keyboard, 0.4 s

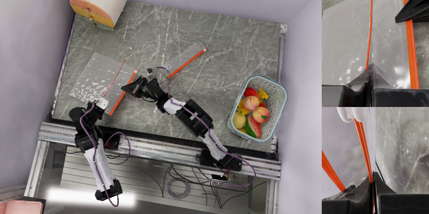R -176 1311 360, -86 24 46, 21 97 -12, 2. L -271 1257 280, 35 40 85, 85 23 -46, 2. Camera 1371, 0 98 20, 100 0 0

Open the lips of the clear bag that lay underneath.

R> d1 f23 k1 x2 L> d11 f3 s6 i7 q4 j16 x2
